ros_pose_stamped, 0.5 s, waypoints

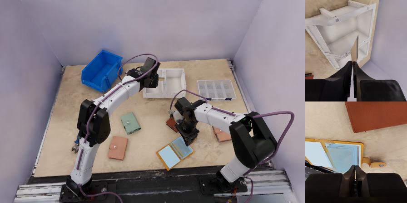R 192 -173 29, -9 12 -99, 50 -85 -15, 0. L 500 -36 145, 64 -9 -76, 76 -8 65, 2. Camera -90 3 864, 54 -2 -84, -5 -100 -1
right_pose: {position: {x: 0.1918, y: -0.1725, z: 0.0293}, orientation: {x: -0.962, y: -0.262, z: 0.027, w: 0.072}}
right_gripper: {position: 0.0000}
left_pose: {position: {x: 0.5005, y: -0.0360, z: 0.1453}, orientation: {x: 0.702, y: 0.623, z: 0.224, w: 0.264}}
left_gripper: {position: 0.0017}

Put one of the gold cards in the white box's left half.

right_pose: {position: {x: 0.1906, y: -0.1731, z: 0.0242}, orientation: {x: -0.961, y: -0.264, z: 0.031, w: 0.079}}
left_pose: {position: {x: 0.5164, y: -0.0281, z: 0.1291}, orientation: {x: 0.690, y: 0.644, z: 0.228, w: 0.239}}
left_gripper: {position: 0.0000}
